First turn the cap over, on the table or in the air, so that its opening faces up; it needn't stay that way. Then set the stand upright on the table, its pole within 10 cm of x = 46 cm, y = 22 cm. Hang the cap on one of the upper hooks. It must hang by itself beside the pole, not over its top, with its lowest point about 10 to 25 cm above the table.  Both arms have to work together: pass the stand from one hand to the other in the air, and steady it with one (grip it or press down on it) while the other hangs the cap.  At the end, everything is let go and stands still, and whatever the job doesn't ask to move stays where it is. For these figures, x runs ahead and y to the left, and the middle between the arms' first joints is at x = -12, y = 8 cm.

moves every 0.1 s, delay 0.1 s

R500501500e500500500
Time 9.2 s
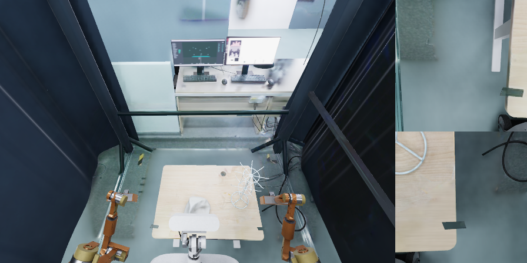C548 R615802367504595530600496497084e621798292 L381801369498595530600502501084e373798296

R497502499499498501500e498500500 L497498502
R498504501498495503500e496500501 L497498502
R499507502497493504500e495501501 L499499502
R498509502497492505500e495501500 L499499501
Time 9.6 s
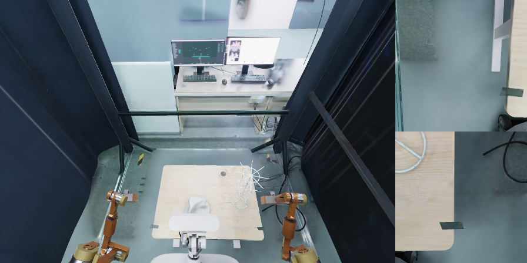C548 R616804368501596528600499503084e621798292 L381801369498595530600502501084e373798296

R498511503497491506500e494501500 L498499501
R498513504497489507500e493501501
R498515504498488508500e492501501
R498517505499487510500e492501501
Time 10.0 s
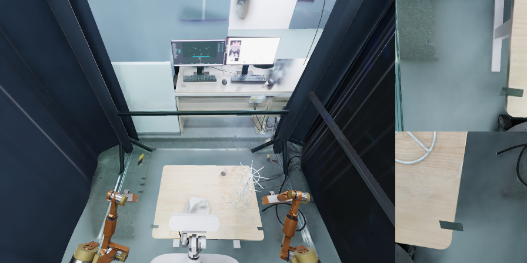C548 R617810370488596524598508518084e619798293 L381801369498595530600502501084e373798296

R497518505499486511500e491501502
R495519504500485513500e491500502
R494519504502485514500e491501501
R492519504505485515500e490501501
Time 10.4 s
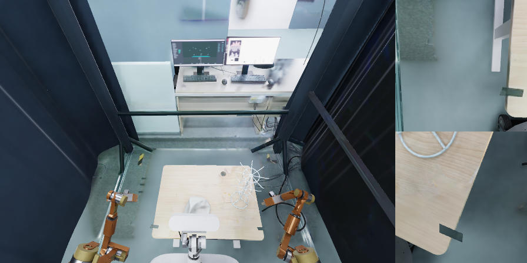C548 R617819373466592519589524539084e615798294 L381801369498595530600502501084e373798296

R491519504507485516500e490501500
R490519503508486517500e490500501
R489518503510488517500e490500501
R487516504513489517500e490501500
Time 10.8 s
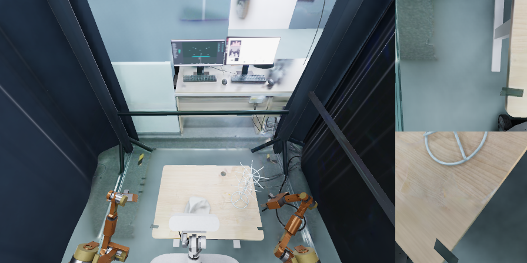C548 R614827375442579520571536560084e612798294 L381801369498595530600502501084e373798296

R486515504515490517500e490501500
R486513503516492517500e490500500
R486511503517494516500e490500500
R486510504518497515500e491501500
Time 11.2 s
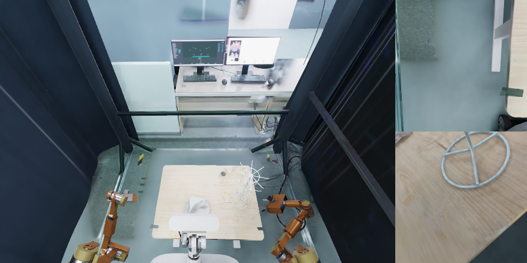C548 R610834377423557528554534577084e609798295 L381801369498595530600502501084e373798296

R486509504518499514500e491501499
R487507504518500513500e492500500
R488505504518501512500e493500500
R489504504518503511500e493500500
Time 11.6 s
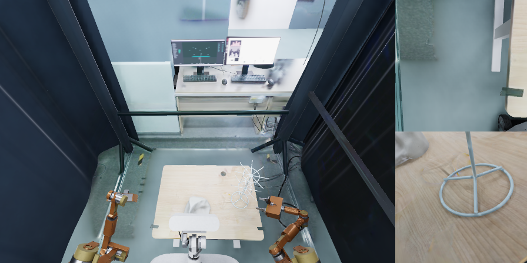C548 R605838379414533540548521585084e606798295 L381801369498595530600502501084e373798296

R490503504516504510500e493500499
R491502504514505508500e494500499
R493501503513505506500e494501499
R493500502512505506500e494500499
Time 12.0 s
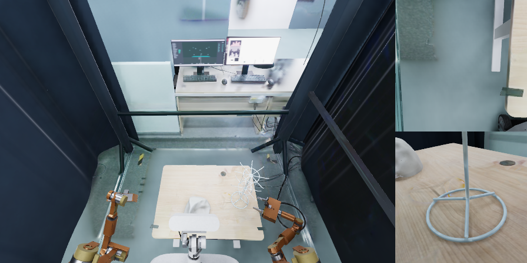C548 R602840381415513551552507585084e604798295 L381801369498595530600502501084e373798296

R495500502510505505500e495500499
R496499502508504504500e496500499
R497499501505503503500e497500499
R498499500503502501500e497500499
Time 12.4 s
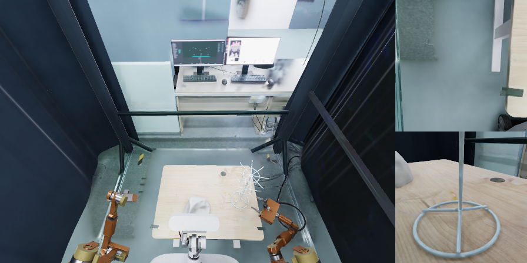C548 R601841382418502557557501582084e603798295 L381801369498595530600502501084e373798296

R498498499e497500499
R498497499
R499497499
R499498499
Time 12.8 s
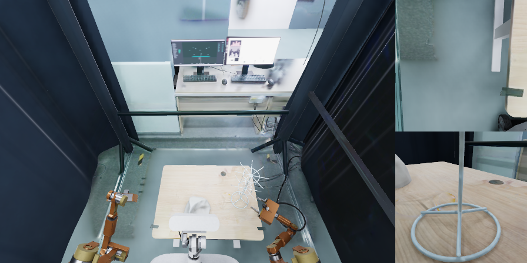C548 R600841382419501558558500581084e602798295 L381801369498595530600502501084e373798295

R499498499
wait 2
L502502502e501501499
L509507507502498502500e503502496
L519514514505497503500e505503491
L529520519507497505500e507504487
L540525521509498506500e511505485
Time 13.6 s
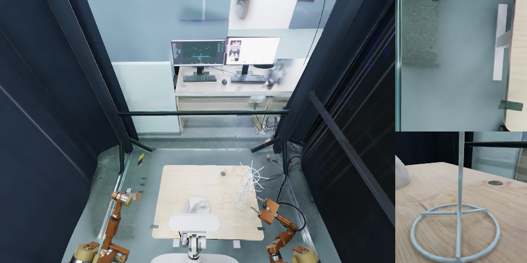C548 R600841382419501558558500581084e602798295 L387806375492592537600506506084e374799292

L551528520511500505500e513506482
L563529517513502504500e514506479
L575528511516506503500e516506477
L587526503517510501500e516506475
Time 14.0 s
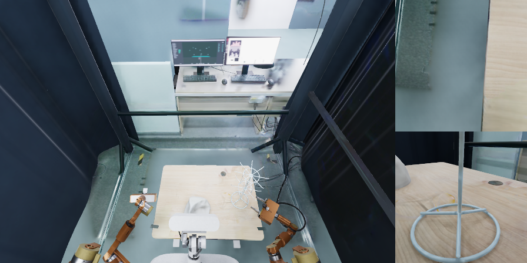C548 R600841382419501558558500581084e602798295 L414817383488582556599511506084e380801285

L595522492517512499500e517505475
L600517481516514496500e517504476
L600514471514517494500e516503477
L592510465512517494500e514502479
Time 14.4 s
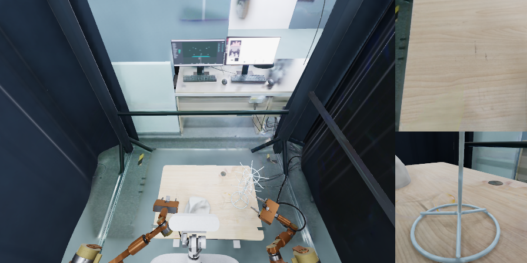C548 R600841382419501558558500581084e602798295 L455825377506566575599506487084e386803275

L579506463509515494500e512501483
L559503468506512495500e510501487
L534501479503507497500e506500492
L513501492e502500497
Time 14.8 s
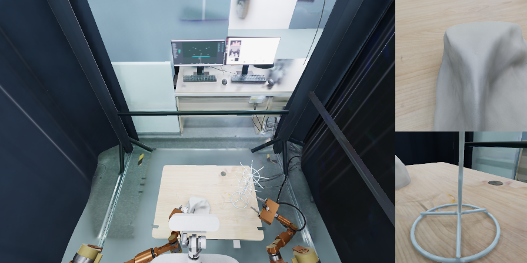C548 R600841382419501558558500581084e602798295 L482826363524558578595500470084e391804269

L503500499
hold
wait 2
L501506503
L501511506
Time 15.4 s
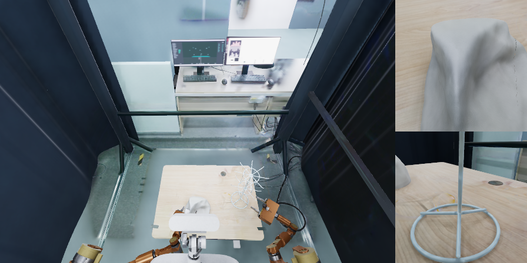C548 R600841382419501558558500581084e602798295 L483827363524558578595500470084e391804268

L501507504
L501506504
L501510506
L501512507
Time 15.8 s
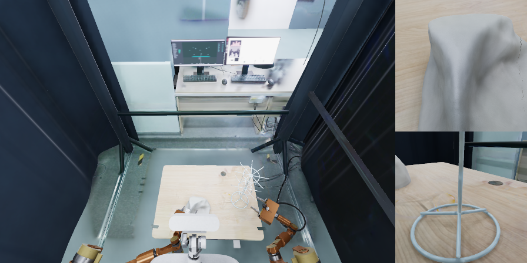C548 R600841382419501558558500581084e602798295 L483831365524558578595500470084e392804270

L502512507
L502511507
L501508505
L501507504
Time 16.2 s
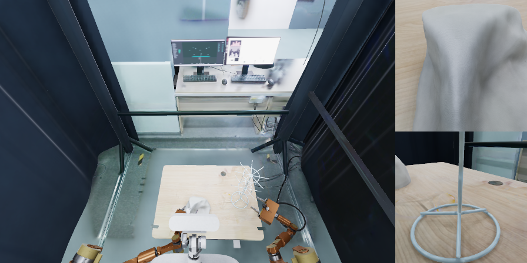C548 R600841382419501558558500581084e602798295 L484836367524558578595500470084e392803271

L501508504
L501507505
L501507504
L501506504
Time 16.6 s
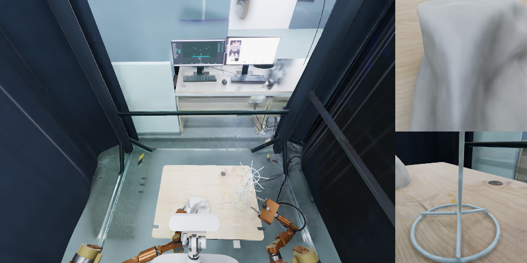C548 R600841382419501558558500581084e602798295 L484839369524558578595500470084e392803272

L501505503
L501505503
L501505503
L501504503
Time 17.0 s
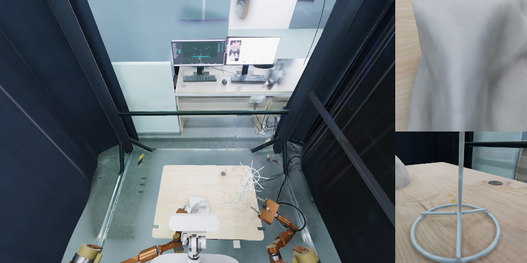C548 R600841382419501558558500581084e602798295 L484841370524558578595500470084e393803273

L500503503
L500503502
L501503501
hold
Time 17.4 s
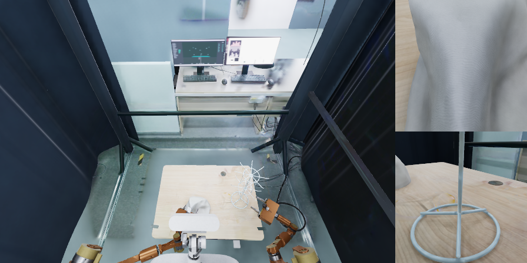C548 R600841382419501558558500581084e602798295 L484843371524558578595500470084e393803274

L500501501
L500502502
L501502501
L501502501
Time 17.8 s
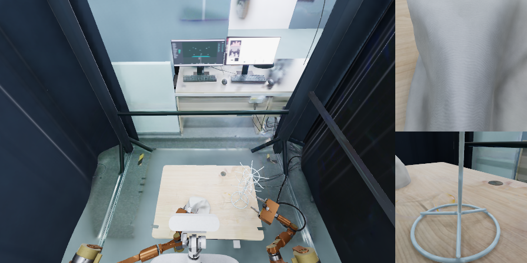C548 R600841382419501558558500581084e602798295 L484843372524558578595500470084e393803274

L500502501
L500502501
L501502502
L500502502
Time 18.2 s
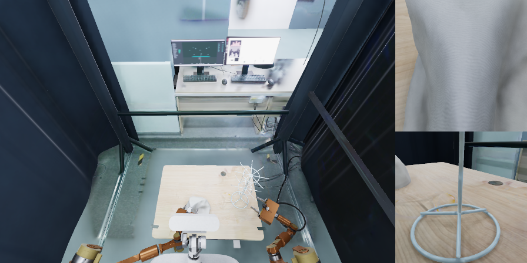C548 R600841382419501558558500581084e602798295 L485844372524558578595500470084e393803275

L500502501
L500502501
L500502501
L501502501
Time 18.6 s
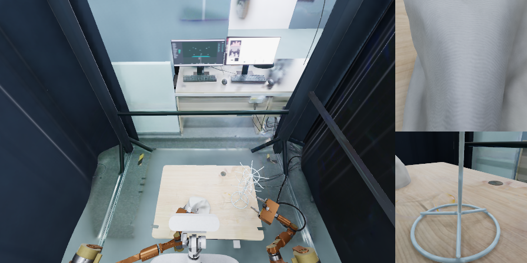C548 R600841382419501558558500581084e602798295 L485845373524558578595500470084e393803275

L501501501500499500460
L500500500500499500460
L500500500500500500460
L500500500500500500460
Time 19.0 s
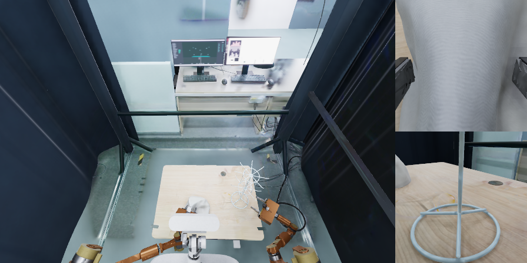C548 R600841382419501558558500581084e602798295 L484846373523558578596501471058e393803275

L500500500500500500460
L500500500500500500460
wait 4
L500494500
L500487500
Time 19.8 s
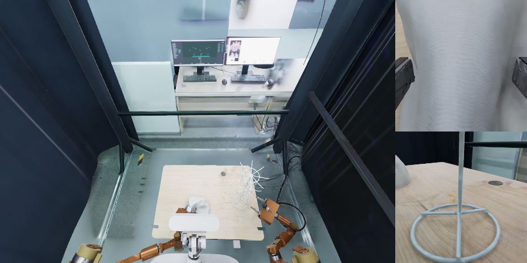C548 R600841382419501558558500581084e602798295 L484845373523558578596501471058e393803275

L500477501504500498490
L500469502508500497490
L500462502512500497490
L500459503514500496490
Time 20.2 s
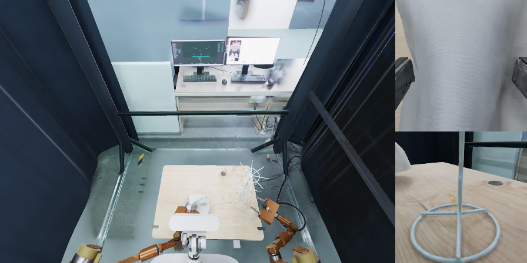C548 R600841382419501558558500581084e602798295 L485831375525548584596500471058e392803274

L500458504516500495490
L500458504518500495490
L500459503518500496490
L500459503518500496490
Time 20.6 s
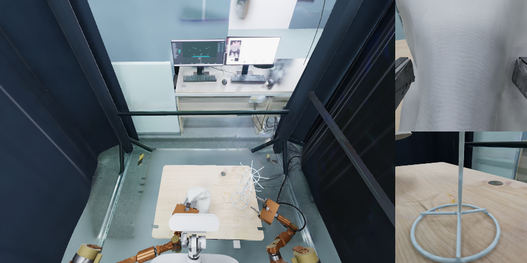C548 R600841382419501558558500581084e602798295 L485813376527524593596500472058e388803274

L500459503518500495490
L500459503518501495490
L500463503516501496490
L500468503514500497490
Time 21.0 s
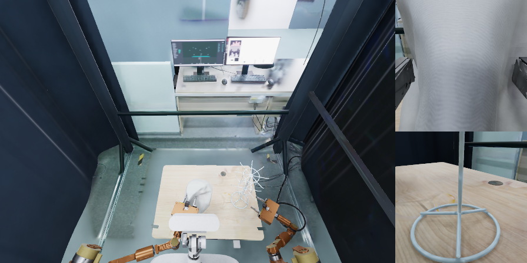C548 R600841382419501558558500581084e602798295 L485797377529497596596499471058e385802278

L500478502509500497490
L500486502506500498490
L500493501508498510490
L500497500511496521490
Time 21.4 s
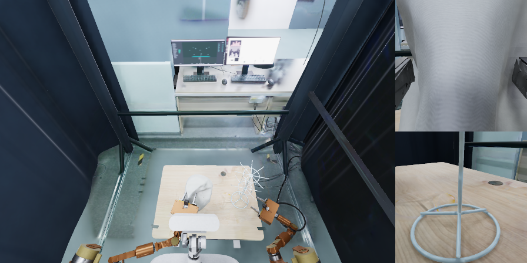C548 R600841382419501558558500581084e602798295 L485790378528486595596507472058e384802282

L500499500515493533490
L500499500520491543490
L500499500521489545490
L500499501521488544490
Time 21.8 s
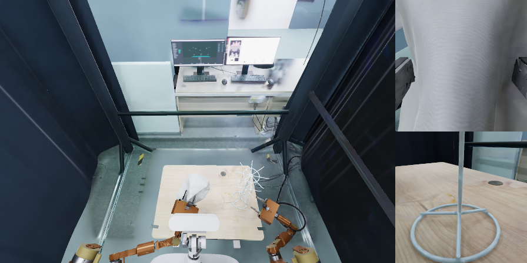C548 R600841382419501558558500581084e602798295 L485790378527476593576565494058e385801285

L500499500521486544490
L500499500521485544490
L500498500520483543490
L500498500521482543490
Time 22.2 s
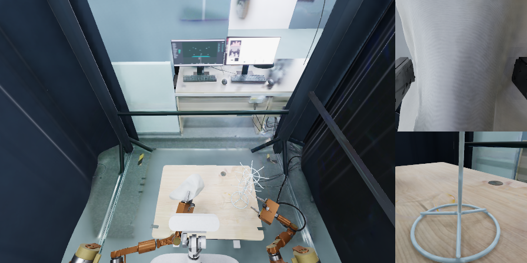C548 R600841382419501558558500581084e602798295 L484790378527465590515594532058e386801288

L500499500520481542490
L501499500520480541490
L501499499520478541490
L500499500520476541490
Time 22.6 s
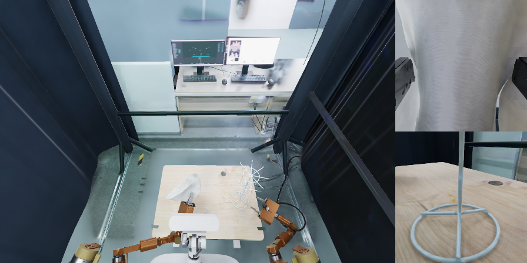C548 R600841382419501558558500581084e602798295 L484790378526455585446567552058e389800290

L500499500520475540490
L500498500519474539490
L501498500515479530490
L501499499512484522490
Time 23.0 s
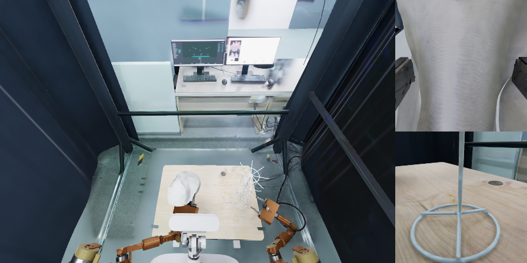C548 R600841382419501558558500581084e602798295 L484790378524445580407511536058e393800291

L500500500506491512490
L500500500501498503490
hold
hold
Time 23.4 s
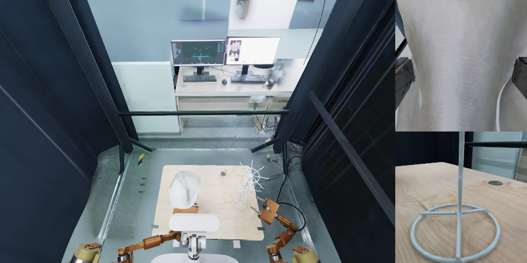C548 R600841382419501558558500581084e602798295 L484790378524444579404500529058e394800291

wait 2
L500500500496507491490
L500500500492513482490
L500500500486519472490
L500501501482525464490
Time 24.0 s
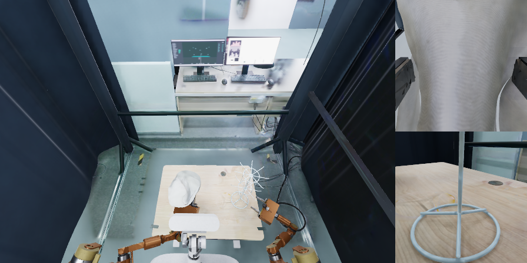C548 R600841382419501558558500581084e602798295 L485789378523447582415529543058e393800291

L500501500481525461490
L499500500480524460490
L499501500480523459490
L500501500480521459490
